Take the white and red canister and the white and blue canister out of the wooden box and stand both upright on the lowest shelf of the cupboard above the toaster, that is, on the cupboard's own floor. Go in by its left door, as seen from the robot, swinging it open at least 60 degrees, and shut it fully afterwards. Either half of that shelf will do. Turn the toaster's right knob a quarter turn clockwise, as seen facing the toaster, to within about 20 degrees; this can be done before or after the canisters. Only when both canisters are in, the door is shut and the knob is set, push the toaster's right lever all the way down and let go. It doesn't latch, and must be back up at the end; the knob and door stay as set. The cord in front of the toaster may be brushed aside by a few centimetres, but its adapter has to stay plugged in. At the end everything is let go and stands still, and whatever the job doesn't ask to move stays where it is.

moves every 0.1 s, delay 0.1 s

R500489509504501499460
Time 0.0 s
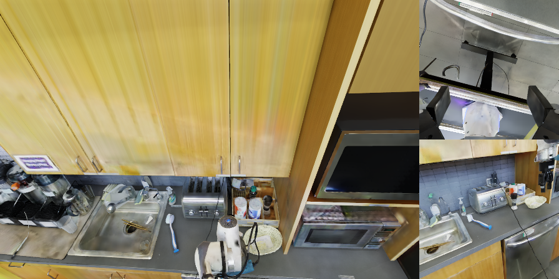C537 R501767341497599486598506520086e510668235

R499478517509503498460
R499460530516505496464
R499445538521507494474
R500436542524508493484
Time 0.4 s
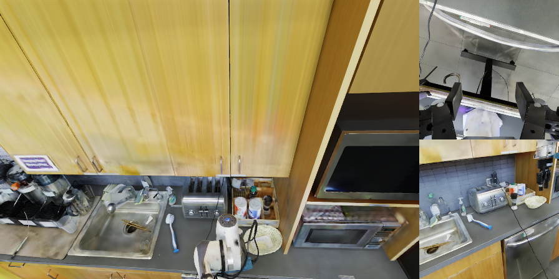C537 R500762347497600495598504518058e510668234

R502432543525508493494
R504432543525508494500
R506434544525509494500
R506435544525509494500
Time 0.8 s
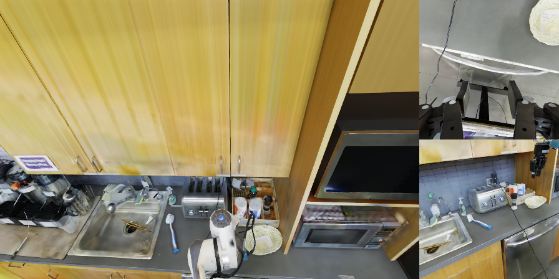C537 R498743361501598520599496511047e509670229

R505436545525509495500
R504436545525509496500
R504435545525508496500
R505435545525508497500
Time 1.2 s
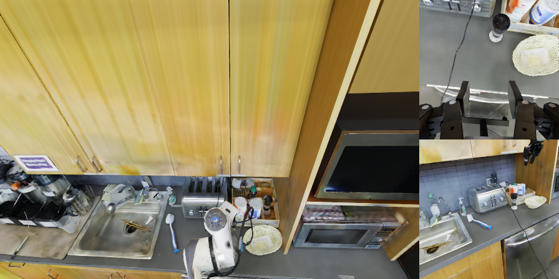C537 R498724375506589545600492502047e507670227

R505435545525508498500
R504436546525508498500
R503437548525507499500
R502438550525507499500
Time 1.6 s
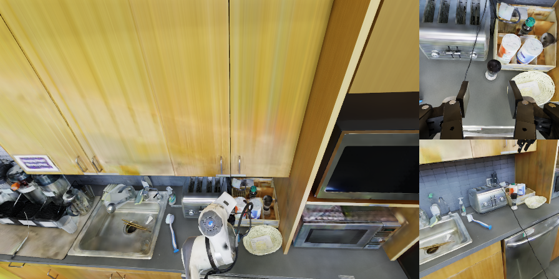C537 R498705388510574566599492494047e504670228

R502438551525506500500
R503443556524506501500
R504448559522505501500
R506465561517504501500
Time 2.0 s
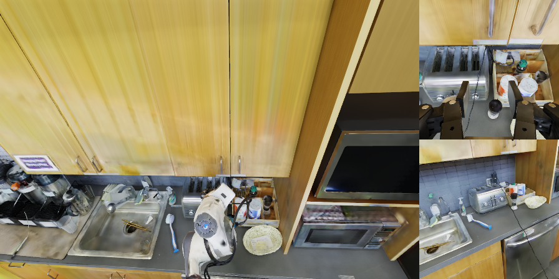C537 R497687401513554583599496487047e500669233

R507480558512503501500
R507490553509502501500
R506494540506501501500
R505497533504501501500
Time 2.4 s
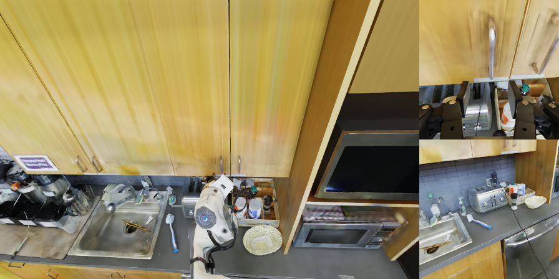C537 R498681415515543589599499484047e499667245

R505498527
R504499523
R504500521
R504500519
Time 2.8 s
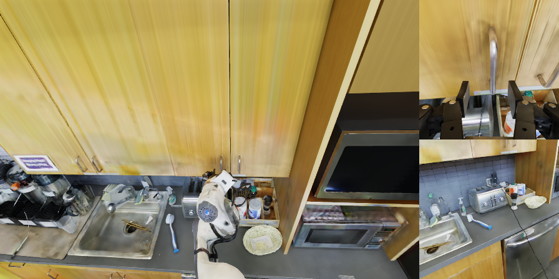C537 R499682422514542590599500484047e500667252

R504500517
R504499516
R504499515
R504499514
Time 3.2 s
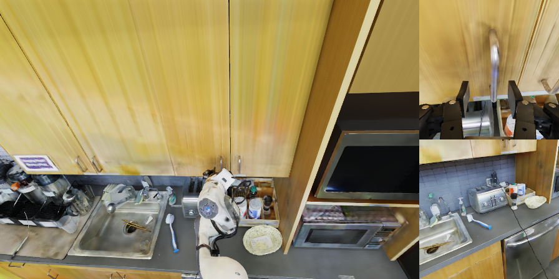C537 R500683426514542590599500484047e501667255

R504498512
R504497509
R503497507
R503496505
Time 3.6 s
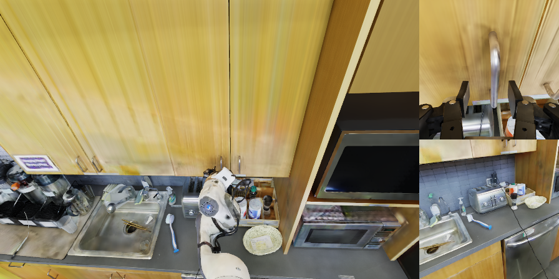C537 R500684428514542590599501484047e501667258

R502496504
R503496504
R502497504
R502499503
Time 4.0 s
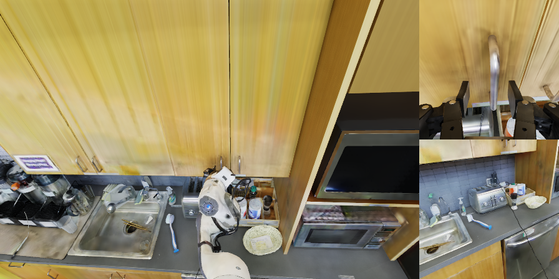C537 R500683428515541590599500484047e501667258

R501500502
hold
hold
hold
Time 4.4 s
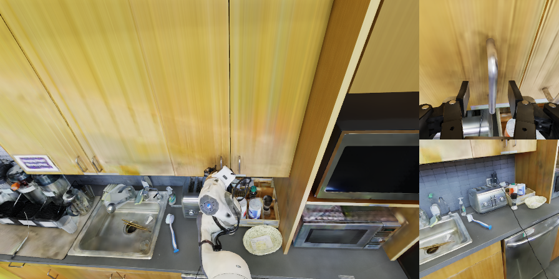C537 R501683429515541590599500483047e502667259

hold
R500500499500500500460
R500500499500500500460
R500500499500500500460
R500500499500500500466
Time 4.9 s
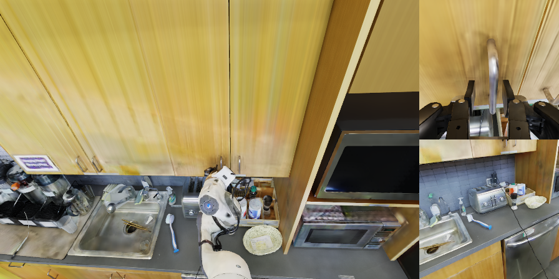C537 R501683429515541590599500483028e502667259

R500500499500500500476
R498500499500500500485
R494501498500499500490
R494501498500499500490
